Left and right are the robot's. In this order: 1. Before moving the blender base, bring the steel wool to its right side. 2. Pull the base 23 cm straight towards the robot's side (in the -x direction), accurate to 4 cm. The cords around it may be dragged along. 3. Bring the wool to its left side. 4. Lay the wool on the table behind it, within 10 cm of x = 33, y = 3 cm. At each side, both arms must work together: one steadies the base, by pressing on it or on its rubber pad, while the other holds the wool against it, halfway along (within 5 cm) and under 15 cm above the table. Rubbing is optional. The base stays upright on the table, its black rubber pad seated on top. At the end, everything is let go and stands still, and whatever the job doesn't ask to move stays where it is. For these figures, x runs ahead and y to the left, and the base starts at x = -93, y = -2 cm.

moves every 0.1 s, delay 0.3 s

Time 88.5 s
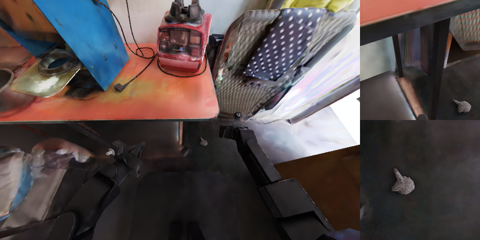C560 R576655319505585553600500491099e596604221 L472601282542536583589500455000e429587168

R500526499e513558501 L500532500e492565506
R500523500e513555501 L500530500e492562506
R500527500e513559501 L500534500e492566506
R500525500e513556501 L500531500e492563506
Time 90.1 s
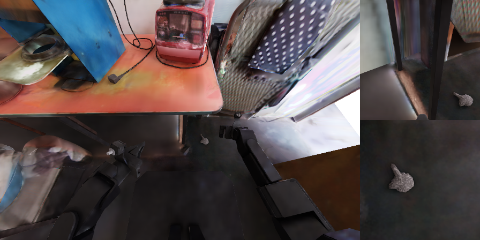C560 R576655319505585552600500491099e596604221 L471602282542537583589500455000e429587168

R502517500e513545501 L500521501e492551506
R503516501e513543501 L500521501e493550506
R503516501e513541501 L501521501e493548506
R504516500e513539501 L500521502e493546506
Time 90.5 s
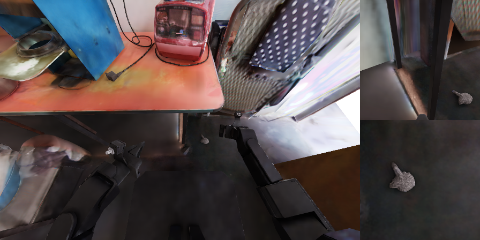C560 R575653319504586552600501490099e596604221 L472600282542538583589499455000e429587168

R505516501e513537501 L500521501e494544506
R505516500502499498500e513535501 L500521502e494542506
R506516500502499497500e513533501 L500521502e494540506
R505516500501499497500e512531501 L499520502e494538506
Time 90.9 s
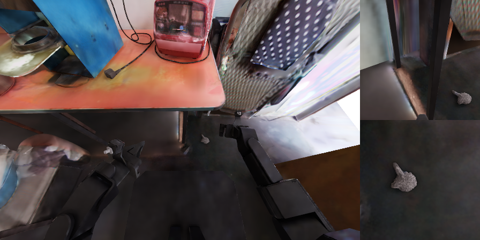C560 R575651319504586552599502490099e596604221 L472598282542538583589499455000e429587168

R506517499e512529501 L500520502e494536506
R507516501501498497500e512527501 L499520503e494534506
R508515501501498497500e512524501 L499519503e494531505
R509513502502499497500e512521501 L499518503e495528505
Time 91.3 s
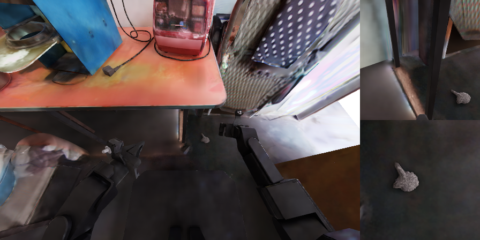C560 R574650319504586552599502489099e596604221 L472597281542538583590498456000e429587168

R510512502502498497500e512518500 L499517503e495525505
R511511501502498496500e512515500 L499516504e496522504
R513510501502499496500e512512500 L499515504e496519505
R513508500501499496500e512509500 L499512504e497516504
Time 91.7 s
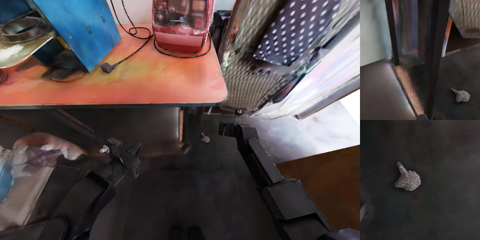C560 R573648319503586552599503489099e596604221 L472595281542538582590498455000e428587168

R513505500501499496500e512506500 L499509503e497513504
R512502500501498496500 L499506504
R512499500501498496500 L499503504
R513496500501499496500 L499501504
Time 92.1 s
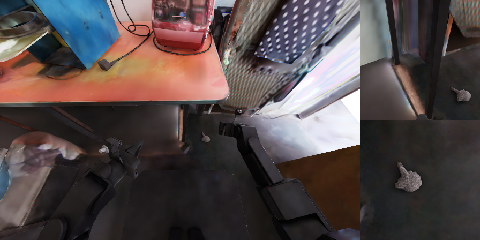C560 R572647319503585552599503489099e596604221 L472595281542538582590498456000e428587168

R513495500501499496500 L499500504
R513495500501498496500 L499500504
R513495500501498496500 L499500504
R512496500501499496500 L499500504
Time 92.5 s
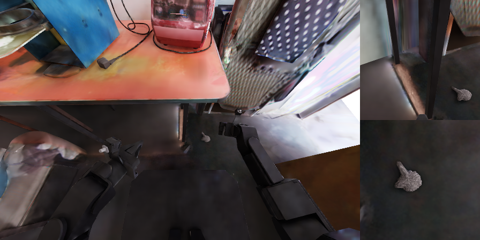C560 R572647319503585552599503489099e597604221 L472595281542538583590498456000e428587168

R507498500 L499500503
L499501502
R502500499
R503500499
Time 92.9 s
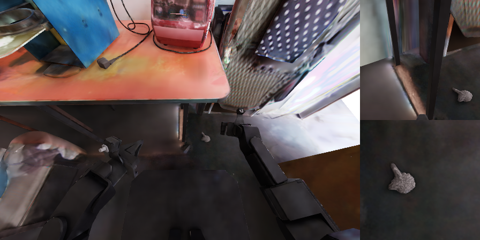C560 R575646319505585553600501490099e599603221 L472594282542537583589499455000e428588169

R502501499
R501502499
R500502499
R500502499
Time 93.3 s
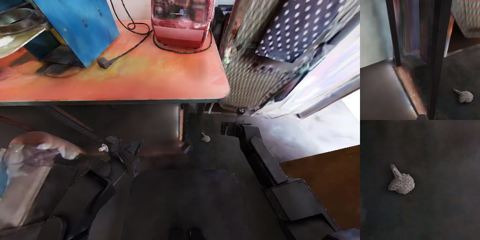C560 R575646319505585553600500491099e599603221 L472594282542537583589499455000e428588169

R500502499
R500502499
R500502499
hold
R500508500e500508500 L500508500e501508500
R500515500e500515500 L500515500e501515499
R500522500e500521500 L500521500e501521500
R500527499e500526500 L500526500e501526500
R500531499e500531500 L500530500e501531500
R500535500e500534500 L500534500e501534500
R501538500e500538500 L499539499e501538500
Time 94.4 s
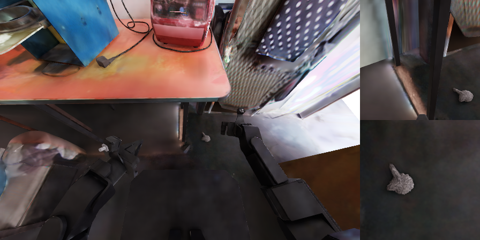C560 R575646319505585553600500491099e599603221 L472594282542537583589499455000e428588169

R500542498e500542500 L499543499e501542500
R499543498e500546501 L499545498e500546500
R497544498e500550501 L499545498e499550500
R496544498498501502500e500554501 L500545497497499500500e499554500
